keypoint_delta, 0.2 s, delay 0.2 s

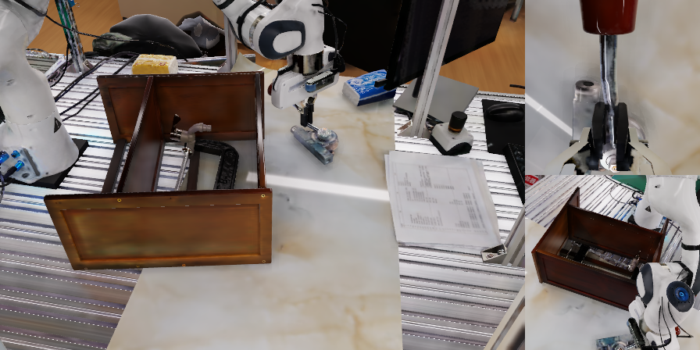R 115 734 1033, 6 99 -9, 78 1 63, 8. Camera 782, 0 67 74, 100 0 0

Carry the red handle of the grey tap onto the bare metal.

R509488456499500507491500489
